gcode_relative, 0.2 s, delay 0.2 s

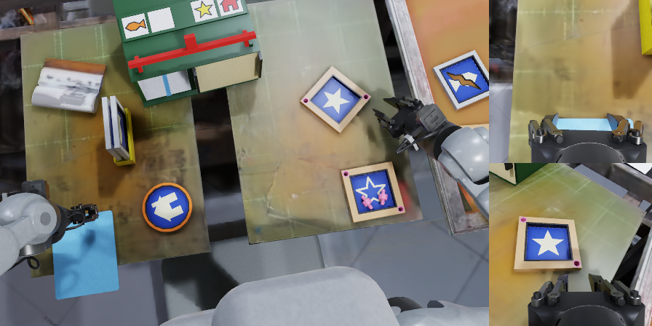R 456 -376 50, 61 19 -77, 53 -82 22, 33. L 342 345 8, 22 -1 -98, -3 -100 0, 77. Camera 112 5 1153, 24 -4 -97, -18 -98 0

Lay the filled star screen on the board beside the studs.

T1 G91 G1 X15.1 Y10.7 Z1.3 A2.7 B3.1 C1.5 S32.6
T2 G91 G1 X0.0 Y0.0 Z0.0 A0.0 B0.0 C0.0 S76.4
